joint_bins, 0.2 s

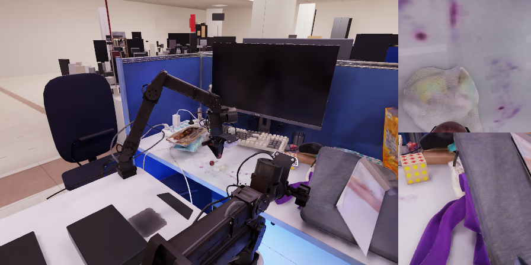R joints 1 5 4 -11 1 1, 244 -293 138, 96 3 -27, 3 -100 0, 88. L joints -33 114 91 -59 7 57, 313 51 69, -3 -20 -98, -100 6 2, 18. Camera -362 -522 554, 64 66 -39, 72 -70 0

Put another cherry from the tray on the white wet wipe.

128 128 128 128 128 128 255 125 132 121 139 128 126 46
